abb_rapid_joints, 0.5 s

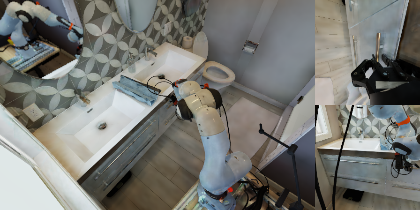R joints -15 48 -17 -98 90 149 -22, 647 -341 -113, 58 10 -81, 79 14 59, 30. Camera -9 426 1043, 48 -43 -76, -67 -74 0
MoveAbsJ [-15.5,47.8,-17.0,-98.3,89.9,148.6,-21.9], vmax, fine, tool0;
g_MoveTo 30.2;

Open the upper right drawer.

MoveAbsJ [-16.0,48.5,-16.8,-97.3,90.3,147.7,-22.3], vmax, fine, tool0;
g_MoveTo 0.0;
